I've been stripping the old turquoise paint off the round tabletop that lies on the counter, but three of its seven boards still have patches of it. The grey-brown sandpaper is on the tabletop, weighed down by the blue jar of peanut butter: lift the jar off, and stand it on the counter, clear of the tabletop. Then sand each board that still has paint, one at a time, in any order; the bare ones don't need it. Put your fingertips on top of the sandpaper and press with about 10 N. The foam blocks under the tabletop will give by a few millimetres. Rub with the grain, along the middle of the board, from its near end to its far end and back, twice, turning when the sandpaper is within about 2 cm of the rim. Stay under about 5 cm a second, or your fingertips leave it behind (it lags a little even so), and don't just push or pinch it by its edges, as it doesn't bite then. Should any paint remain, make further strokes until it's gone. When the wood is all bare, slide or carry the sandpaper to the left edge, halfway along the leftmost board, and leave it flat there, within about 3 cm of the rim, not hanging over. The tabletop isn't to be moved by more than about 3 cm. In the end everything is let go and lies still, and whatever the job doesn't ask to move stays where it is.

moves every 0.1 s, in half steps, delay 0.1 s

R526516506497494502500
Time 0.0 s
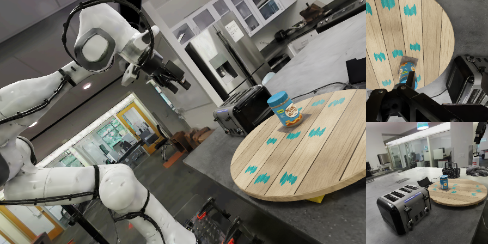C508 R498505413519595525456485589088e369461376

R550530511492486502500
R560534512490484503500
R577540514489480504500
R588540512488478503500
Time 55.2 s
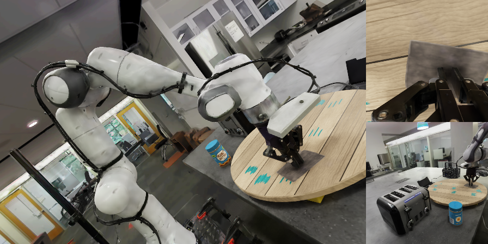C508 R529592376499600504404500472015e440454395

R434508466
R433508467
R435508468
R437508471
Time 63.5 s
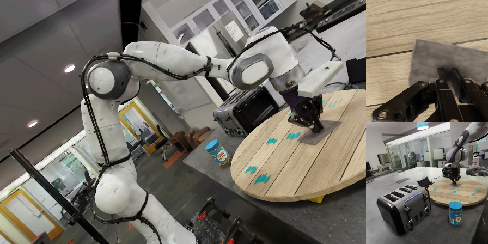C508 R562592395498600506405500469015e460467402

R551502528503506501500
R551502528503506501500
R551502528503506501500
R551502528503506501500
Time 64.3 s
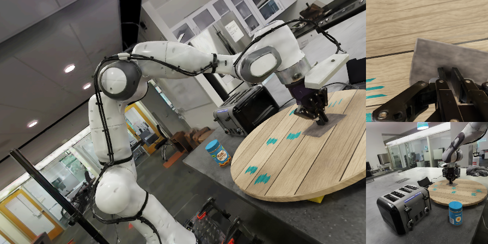C508 R571592400498600506405500469015e466472404

R551502528503506501500
R551502528503506501500
R551502528503506501500
R551502528503506501500
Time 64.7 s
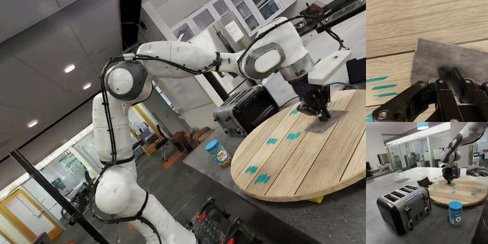C508 R575592402498600506405500470015e468475405

R550502527503506501500
R550502527503506501500
R550502527503506501500
R550502527503506501500
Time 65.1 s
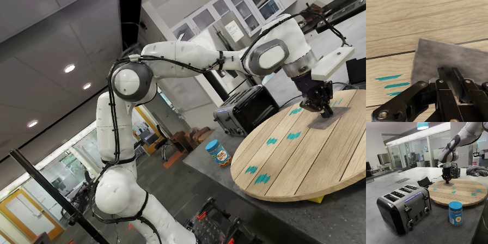C508 R579592404498600506405500470015e471478405

R550502527503506501500
R548502528502506499500
R550502527502506499500
R548502528502506499500
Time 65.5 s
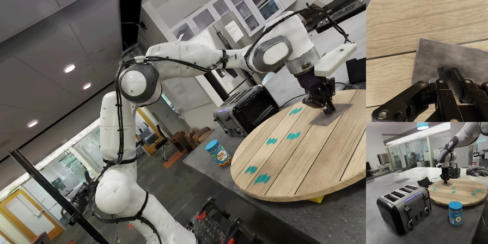C508 R583592406498600506405500470015e474482406

R548502528
R548502528
R550502527
R550502527
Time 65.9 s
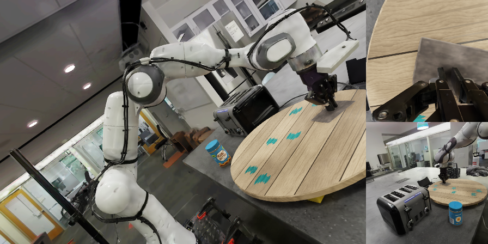C508 R587592409498600506405500470015e476485407

R549502525
R549502525
R549502525
R549502525
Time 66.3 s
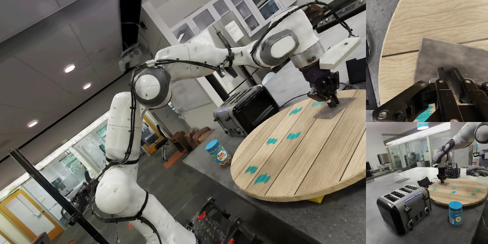C508 R591592411498600505405500470015e478489407

R549502525
R546502524504504500500
R544502521504504500500
R540502518504506500500
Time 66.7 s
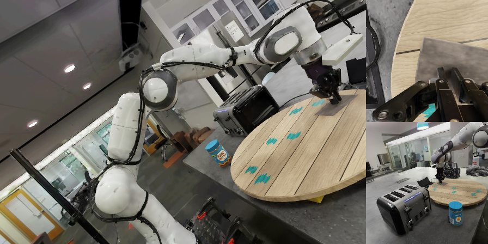C508 R595592413498600505405499470015e481494408

R539502519503506498500
R539502519503506498500
R536502519503506498500
R532500516
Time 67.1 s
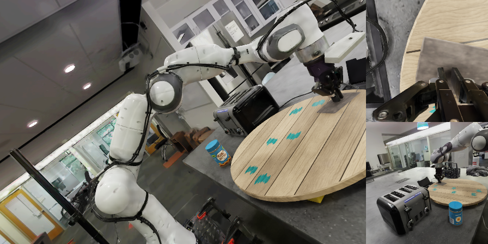C508 R598592414498600506405499470015e483498408

R526502513
R522500510
R519500510
R517500509
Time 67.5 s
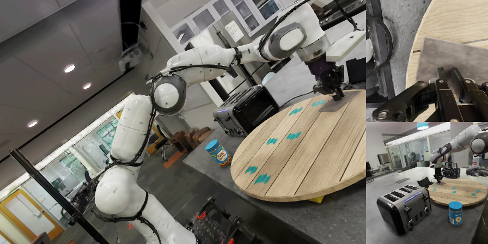C508 R600592415498600506405500470015e484501407

R514500508
R514500508
R514500508
R514500508
R513502506
R513502506
R513500506
R513500506
R513500506
R513500506
R513500506
R496502498501504502500
R480502489
R468504484
R457506477498504504500
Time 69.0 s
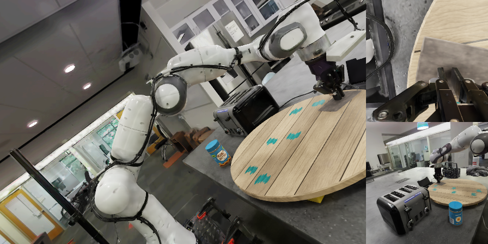C508 R600592415498600506405500470015e484501407

R446504471498504504500
R440504468498504504500
R434506466497502506500
R431506464498500508500
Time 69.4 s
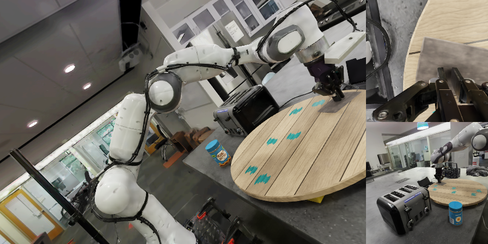C508 R598592414500600506404502472015e482497407

R429506465498500508500
R431506464497500506500
R431506464497498506500
R431506464497498506500
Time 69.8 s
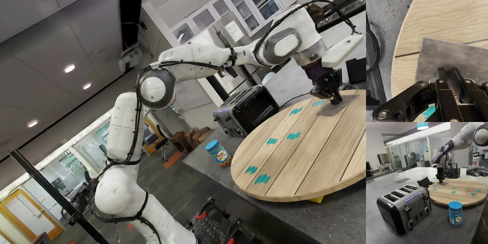C508 R594592411500600506404502473015e479491407

R431506464497498506500
R431506464497498506500
R431506464497498506500
R430506462497498506500
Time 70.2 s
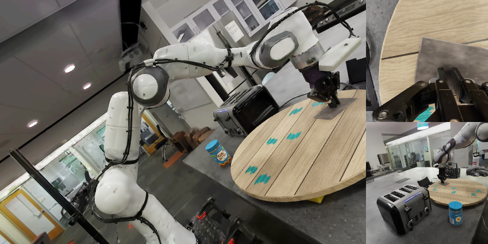C508 R590592410500600507404502472015e477486406

R430506462497500506500
R432506463497500506500
R432506463497498506500
R432506463497498506500
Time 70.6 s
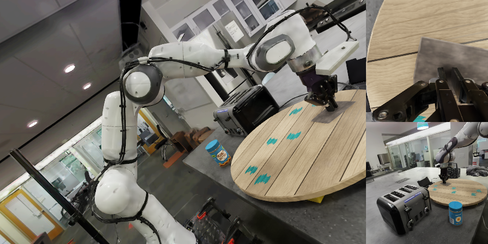C508 R586592407500600506404502473015e474482406

R432506463497498506500
R432506463497498506500
R432506463497498506500
R432506463497500506500
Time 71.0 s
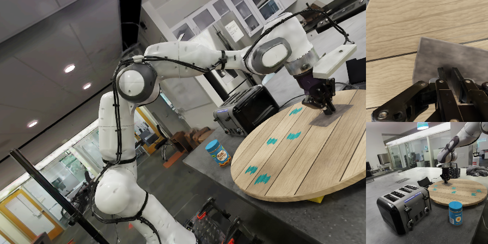C508 R581592405500600506404501472015e472479405

R432506463497500506500
R432506463497500506500
R433506464499498505500
R433506464499498505500
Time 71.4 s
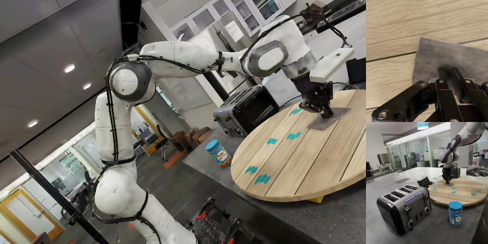C508 R577592403499600506404501473015e469476404

R433506464
R435506463
R434506462
R434506462
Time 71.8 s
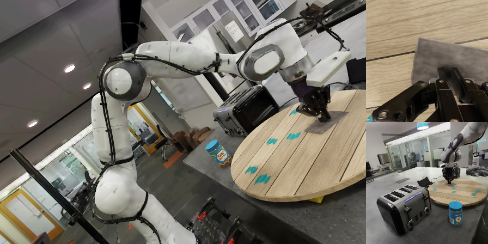C508 R572592401499600506404501472015e467473404

R434506462
R434506462
R434506462
R434506462
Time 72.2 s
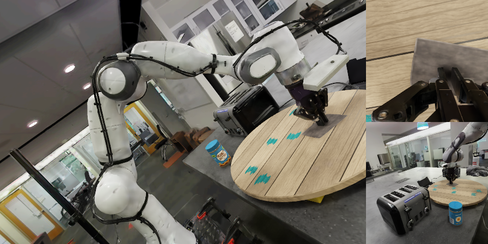C508 R569592399499600506404501472015e464470403

R435506463
R435506463
R435506463
R435508463
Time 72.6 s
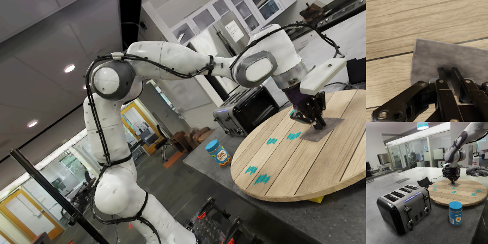C508 R564592396499600506404501472015e462468402

R435508463
R436508465
R442506467
R456506475
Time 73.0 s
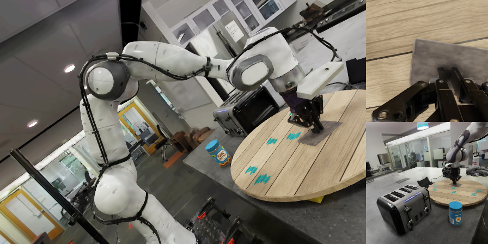C508 R561592394499600506404501472015e460466401

R468506481
R478508485
R484508488
R485508490
R485508490
R485508490
R485508490
R485508490
R485508490
R485508490
R485508490
R485508490
R485508490
R485508490
R485508490
R485508490
R485508490
R474508483499498505500
R461508476497498506500
R452508472497498506500
R442508467497498506500
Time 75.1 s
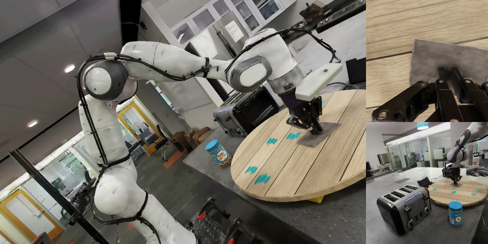C508 R559592394499600506404500472015e459465401

R435508463497500506500
R430508462497500506500
R430508462499500505500
R431508464
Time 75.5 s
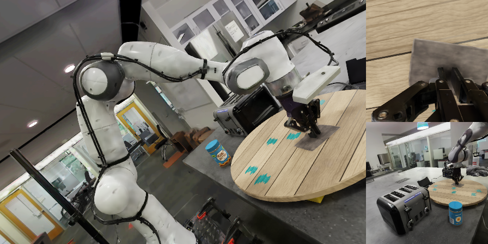C508 R556592392498600505404500472015e457464401

R431508464
R431508464
R432508465
R432510465499498505500
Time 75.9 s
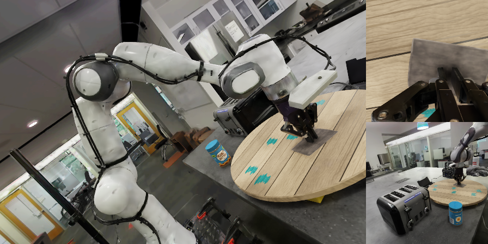C508 R551592389498600505404500472015e454462400

R433510464499498505500
R433510464499500505500
R433510464499500505500
R432510465499500505500
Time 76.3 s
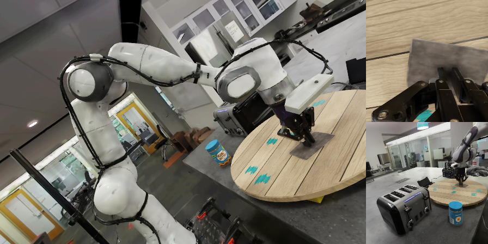C508 R547592387498600505404500472015e451460399

R431510464499498505500
R431510464499498505500
R431510464499500505500
R431510464499500505500
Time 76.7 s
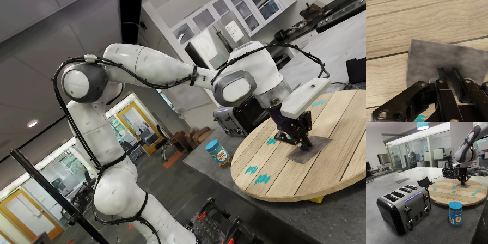C508 R543592385498600505404500472015e449458398

R432510465499500505500
R500500500500500500500
hold
R503500501
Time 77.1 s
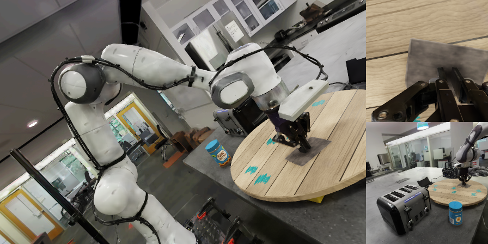C508 R542592384499600505404500472015e448458398

R504500502
R489502493496500500500
R475504484490500499500
R462506478485500497500
R452508472482502497500
R443508468486504499500
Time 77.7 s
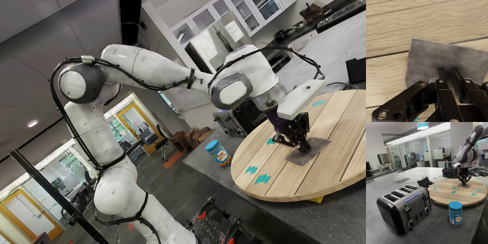C508 R541592384501600501405501470015e447457398

R436508465492506502500
R433508464496506505500
R432508465496506505500
R433510467498506504500
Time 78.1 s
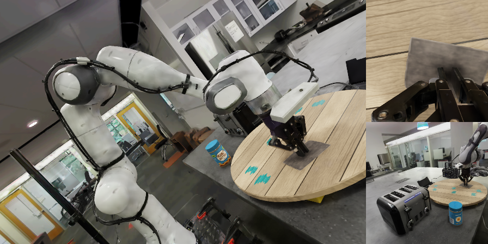C508 R537592381502600497405501470015e443456397

R434510469498506504500
R434510469499506505500
R434510469499506505500
R434510469499506505500
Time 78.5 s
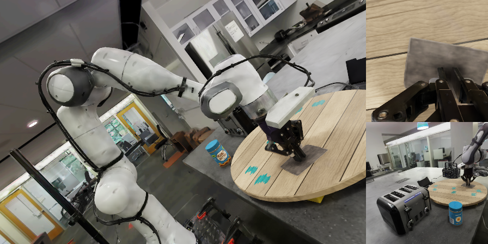C508 R533592379502600496405501470015e441454397

R434510469499504505500
R434510469499504505500
R434510469499504505500
R434510469500504504500
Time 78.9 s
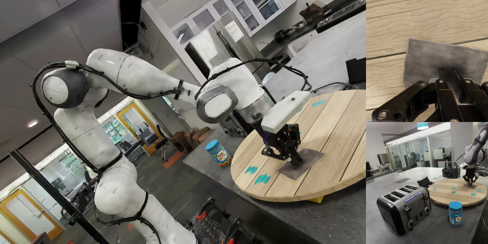C508 R529592377502600496405501470015e438453396

R433510467500504504500
R433510467500504504500
R433510467499504505500
R433510467499502505500
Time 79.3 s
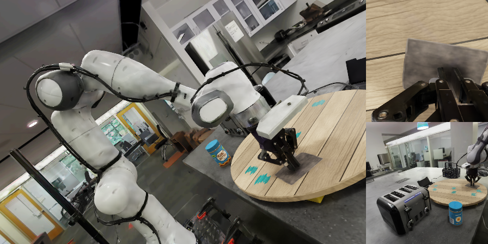C508 R525592375503600496404501471015e435452394

R434510469500502504500
R434510469500504504500
R435510471501502506500
R441510474
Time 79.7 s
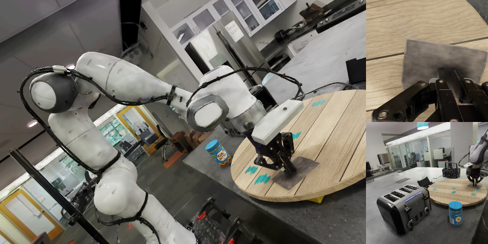C508 R520592372502600495404501472015e432451394

R456510479
R467510487
R476510491
R482510492
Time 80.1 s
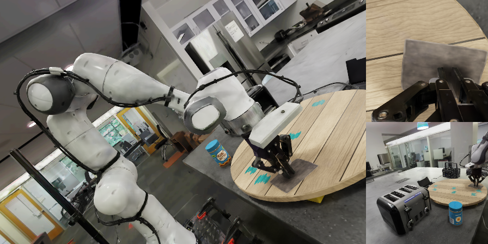C508 R519592372502600495404501472015e431451393

R485510495
R485510495
R485510495
R485510495
R485510495
R485510495
R485510495
R485510495
R485510495
R485510495
R485510495
R485510495
R485510495
R485510495
R473510506500502504500
R464510518500504504500
R455508526503506505500
R448508534503508505500
R443508542503508505500
R441508546503508505500
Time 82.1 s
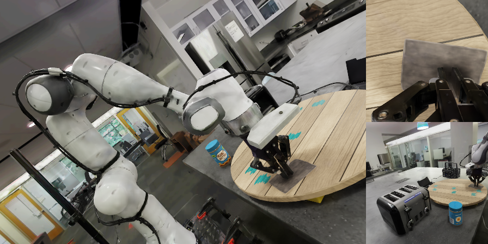C508 R518593373502600496404501472015e430451393

R441508546503508505500
R443508545502510503500
R444508544500510504500
R444508544500510504500
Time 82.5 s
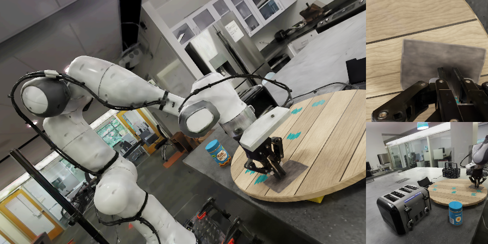C508 R514593377502600496403501475015e426450393

R446508543502510503500
R446508543503510505500
R446508543503510505500
R446508543503508505500
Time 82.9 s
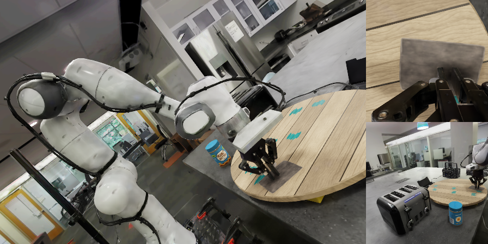C508 R511593381503600496403502477015e423449393

R448508542501508506500
R448508542500506504500
R448508542500506504500
R447508540500504504500
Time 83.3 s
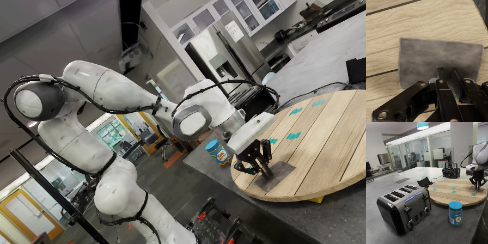C508 R508593384502600496402501478015e421449393

R447508540500504504500
R447508540502506503500
R447508540502506503500
R449508536502506503500
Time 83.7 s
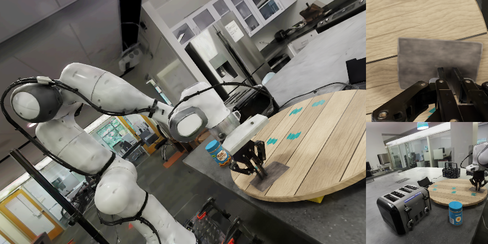C508 R504593388502600496402501478015e418448393

R455508530500504504500
R464508518500504504500
R474508508500504504500
R480508502500506504500
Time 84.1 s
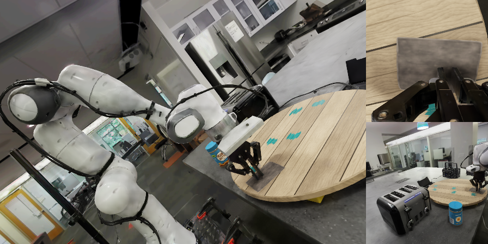C508 R503593390502600496403502478015e416448393

R485508497500506504500
R489508493500506504500
R489508493500506504500
R489508493500506504500
R489508493500506504500
R489508493500506504500
R489508493500506504500
R489508493500506504500
R489508493500506504500
R489508493500506504500
R489508493500506504500
R489508493500506504500
R489508493500506504500
R489508493500506504500
R489508493500506504500
R502506499502506503500
R515506505502506503500
R527506510504506502500
R537504516504506502500
R542504517502506503500
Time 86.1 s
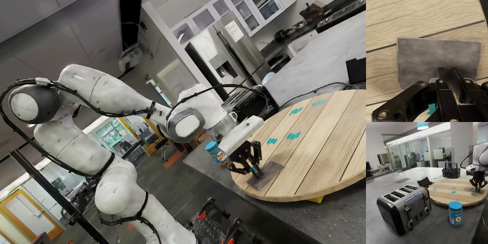C508 R504593391502600497402502479015e417448393

R547504517
R549504518
R551504517
R551504517501506502500
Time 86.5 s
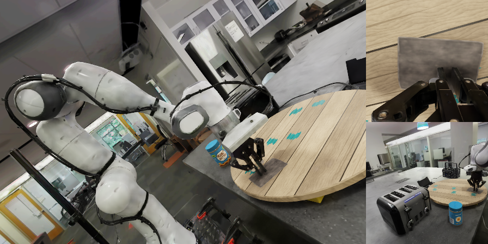C508 R507593393502600497402501479015e420448394

R551504517501506502500
R552504519
R552504519
R552504519
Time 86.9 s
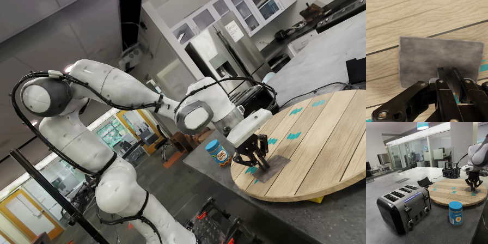C508 R512593394502600498402501480015e424449395

R552504519500506500500
R551504521500506500500
R551502521500508500500
R551502521501508502500
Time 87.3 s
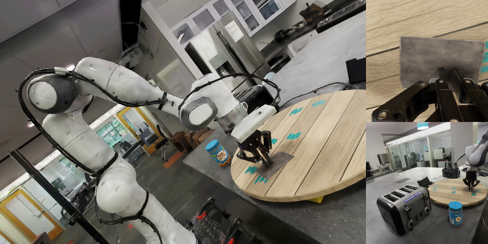C508 R516593396502600497402501480015e427450396

R552504523501508502500
R552504523501508502500
R551504524501508502500
R551504524501508502500
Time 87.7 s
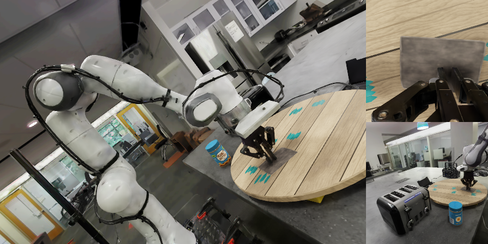C508 R521593398502600498402502481015e431451398

R551502524500508500500
R551502524500508500500
R549502525500510500500
R549504525501510502500
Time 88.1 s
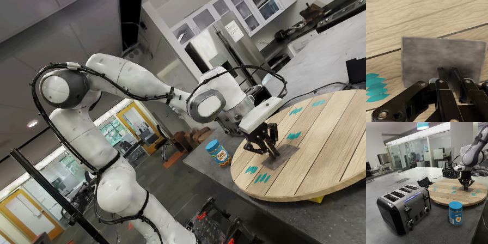C508 R525592400502600498402502481015e434452399

R549502525501510502500
R549502525501508502500
R552502526501508502500
R550502527501508502500
